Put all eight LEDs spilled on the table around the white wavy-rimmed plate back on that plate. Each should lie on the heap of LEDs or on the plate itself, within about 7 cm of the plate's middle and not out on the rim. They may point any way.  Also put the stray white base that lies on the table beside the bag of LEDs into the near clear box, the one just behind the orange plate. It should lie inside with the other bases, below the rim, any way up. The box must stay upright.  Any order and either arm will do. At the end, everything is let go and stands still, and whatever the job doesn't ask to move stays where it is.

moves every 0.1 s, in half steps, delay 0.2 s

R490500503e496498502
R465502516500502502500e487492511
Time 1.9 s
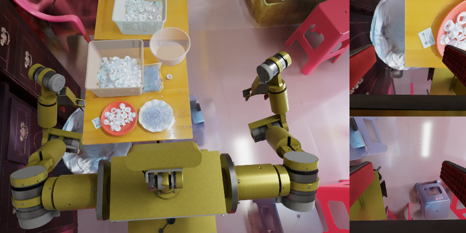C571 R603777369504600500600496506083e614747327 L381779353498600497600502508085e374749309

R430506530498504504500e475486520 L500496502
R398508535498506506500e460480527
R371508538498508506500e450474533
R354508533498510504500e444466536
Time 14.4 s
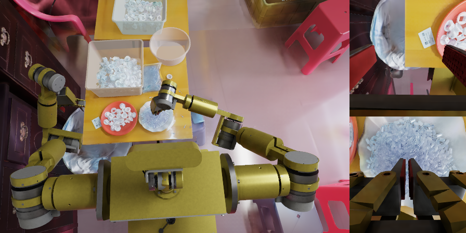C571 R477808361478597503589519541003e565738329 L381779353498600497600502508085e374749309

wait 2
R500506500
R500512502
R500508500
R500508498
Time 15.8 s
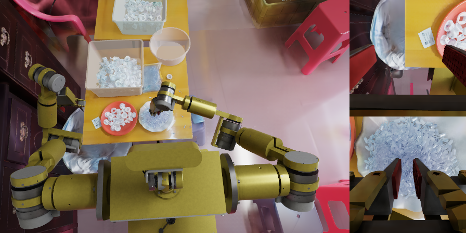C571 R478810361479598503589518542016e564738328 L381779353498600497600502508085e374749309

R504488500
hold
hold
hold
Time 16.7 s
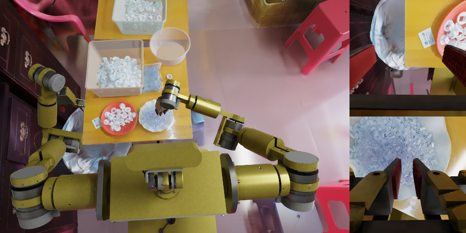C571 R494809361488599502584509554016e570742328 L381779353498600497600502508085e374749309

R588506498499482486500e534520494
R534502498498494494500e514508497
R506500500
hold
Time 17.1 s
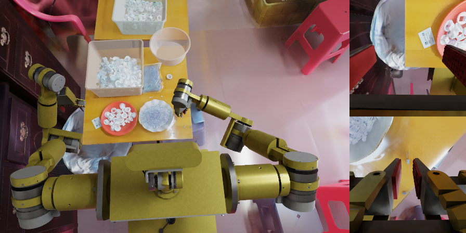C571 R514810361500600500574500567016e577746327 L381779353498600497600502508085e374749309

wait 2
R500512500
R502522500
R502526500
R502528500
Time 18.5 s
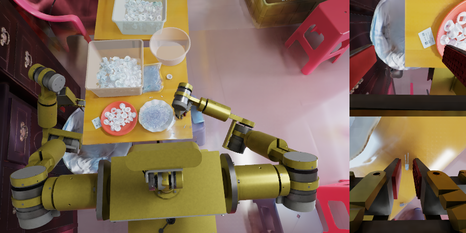C571 R514820361500600500574500567016e579748326 L381779353498600497600502508085e374749309

R500502500
R500502500500500502495
R502502500500500502495
R502502500500500500495
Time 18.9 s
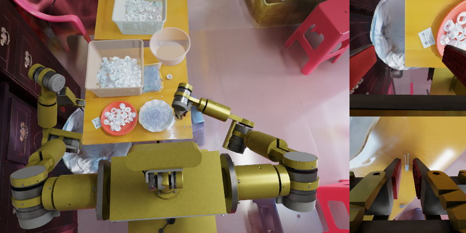C571 R515821361500600500574500567015e579748326 L381779353498600497600502508085e374749309

R500500500500500498495
R500500500500500500495
R500500500500500500495
hold
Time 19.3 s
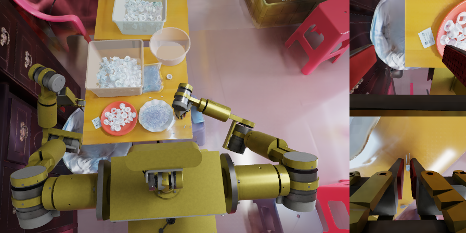C571 R514821361499600500574500567003e579748326 L381779353498600497600502508085e374749309

hold
hold
R500490500500500500507
R500480500
R498474500
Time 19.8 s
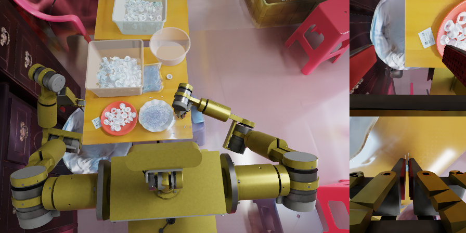C571 R515820361500600500574500567003e579748326 L381779353498600497600502508085e374749309

R498472500
R500472502
R500480502
R500480500
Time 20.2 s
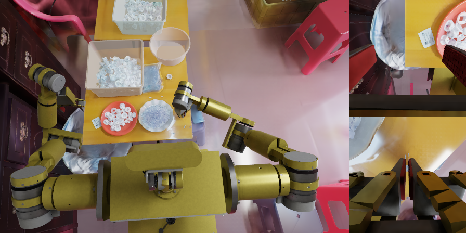C571 R515815361500600500574500567003e578747327 L381779353498600497600502508085e374749309

R498474500
R498472500
R498480500
R498492502
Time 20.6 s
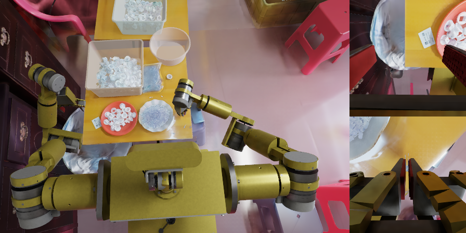C571 R515810361500600500574500567003e578745328 L381779353498600497600502508085e374749309

R500498500
hold
hold
hold
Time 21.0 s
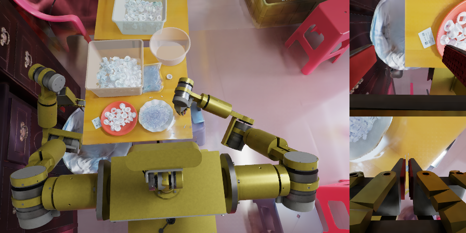C571 R515808362500600501574500567003e575745327 L381779353498600497600502508085e374749309

R460506499506508506500e487506489
R372510498515522523500e452514469
R314500490518528535500e429514453
R349490486512520529500e440508462
R437494490503506512500e473502482
R490498495
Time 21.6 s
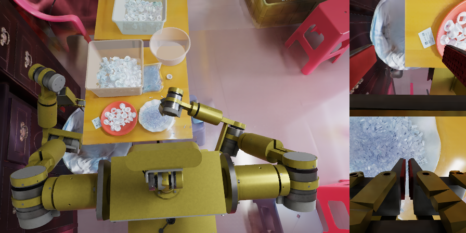C571 R484808361481597513584510554003e568747323 L381779353498600497600502508085e374749309

hold
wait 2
R500506500
R500512500
R500508500
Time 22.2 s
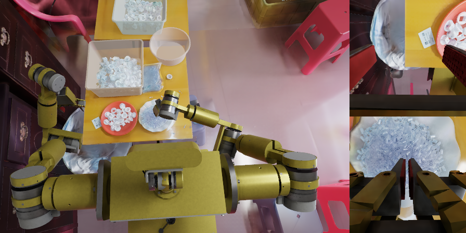C571 R482808360480597513584511553003e565747321 L381779353498600497600502508085e374749309

R500508500
R500510500
R500508498
R500502500500500500515
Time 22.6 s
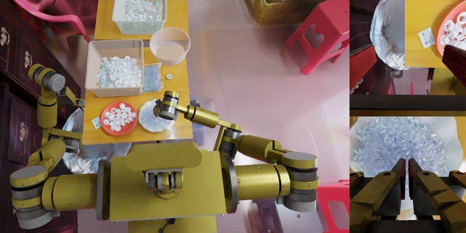C571 R482810360480597513584511553003e566748320 L381779353498600497600502508085e374749309

R500498500500500500515
R500490500500500500511
R500484500
R500478500
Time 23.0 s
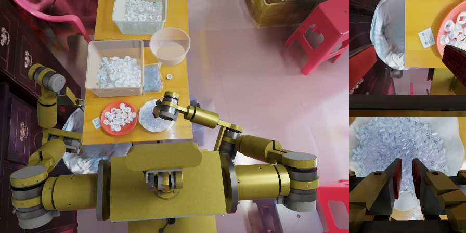C571 R483810360480597513584510553016e566748320 L381779353498600497600502508085e374749309

R500474500
R498484500
R498496500
hold
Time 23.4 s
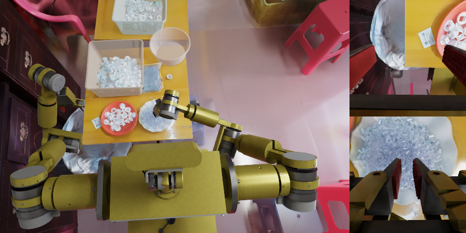C571 R483806360480597513584510553016e565747321 L381779353498600497600502508085e374749309

hold
R504506536506506498500e500494506
R512518617522522497500e501484516
R525520668534532498500e505480522
R528510632528522498500e505484518
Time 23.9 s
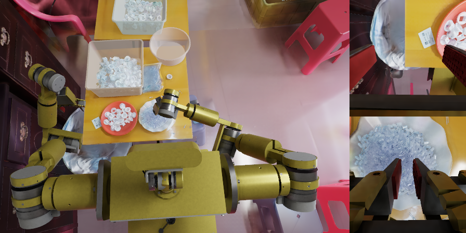C571 R483808372482596522588506547016e565745323 L381779353498600497600502508085e374749309

R517502553510508497500e501492508
R503500508
hold
hold
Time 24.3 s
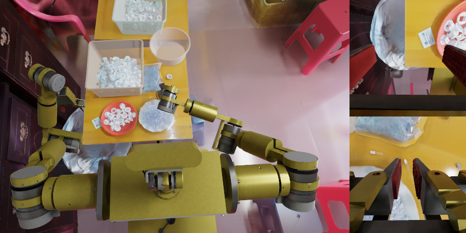C571 R487809389486592535592499538016e566743325 L381779353498600497600502508085e374749309

hold
R498510504500498500500
R493520508
R495524508
R495526508
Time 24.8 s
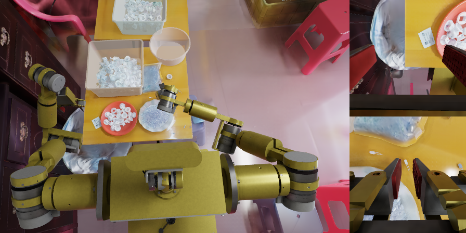C571 R486811390486593535592500538016e565743325 L381779353498600497600502508085e374749309

R497526510
R497520508
R498518506
R498516506
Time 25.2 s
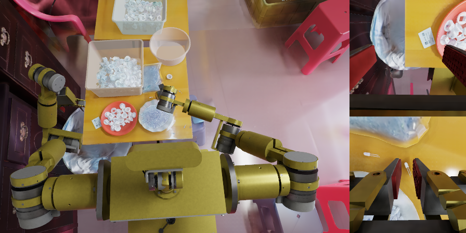C571 R485817392486593535592500538016e564742325 L381779353498600497600502508085e374749309

R498512504
R500508502
R500504502
R500504502
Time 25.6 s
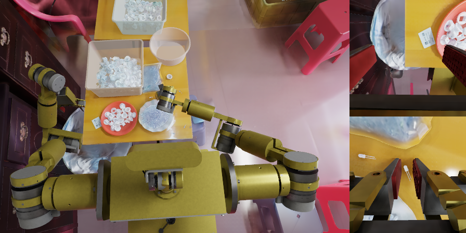C571 R485819393486593535592499539016e564741326 L381779353498600497600502508085e374749309

R500504502
hold
R500502500500498500495
R500502500500498500495
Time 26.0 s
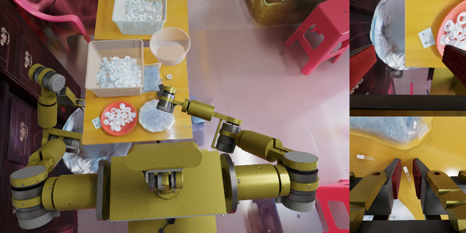C571 R485820393486593535592499539016e564741326 L381779353498600497600502508085e374749309

R500500500500500500495
R500500500500500500495
R500500500500500500495
R500500500500500500495
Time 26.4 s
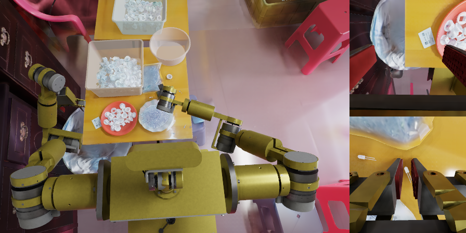C571 R485820393485593535592500539008e564741326 L381779353498600497600502508085e374749309

hold
hold
hold
R502490496500500500507
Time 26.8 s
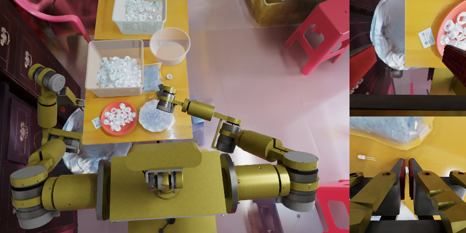C571 R485820393485593535592500539004e564741326 L381779353498600497600502508085e374749309

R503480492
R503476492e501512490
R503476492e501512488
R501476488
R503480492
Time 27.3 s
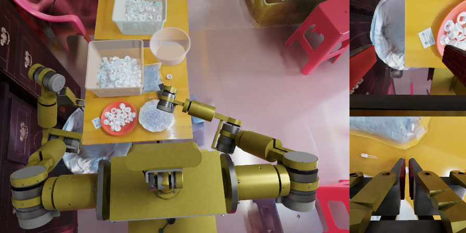C571 R486815391486593535592500539003e564742325 L381779353498600497600502508085e374749309

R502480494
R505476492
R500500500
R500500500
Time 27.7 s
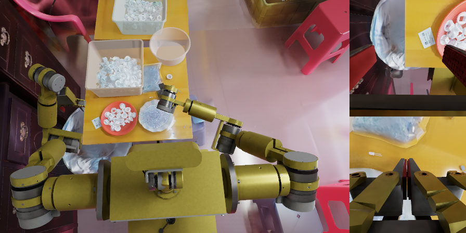C571 R486810390486593535592500539000e565743325 L381779353498600497600502508085e374749309

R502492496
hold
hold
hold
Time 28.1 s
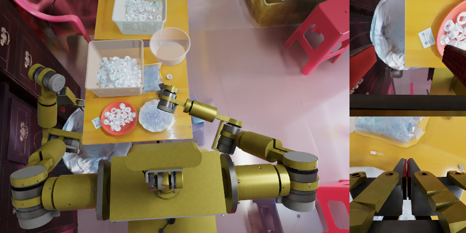C571 R486810389485593535592500539000e565743325 L381779353498600497600502508085e374749309

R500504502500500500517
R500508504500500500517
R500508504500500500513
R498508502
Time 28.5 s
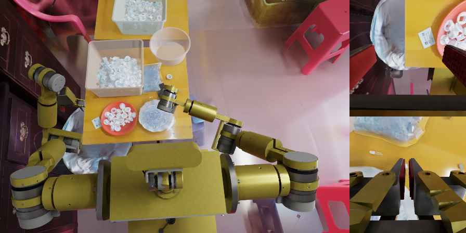C571 R486811390486593535592500539014e565743325 L381779353498600497600502508085e374749309

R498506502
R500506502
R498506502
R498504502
